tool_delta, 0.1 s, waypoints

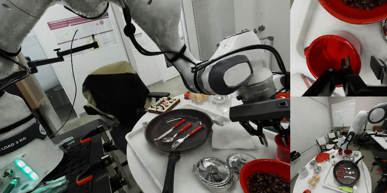R 298 380 353, 20 97 -15, -77 25 58, 40. Camera 450, -10 34 93, 96 28 0

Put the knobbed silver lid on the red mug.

R503493444500500501501
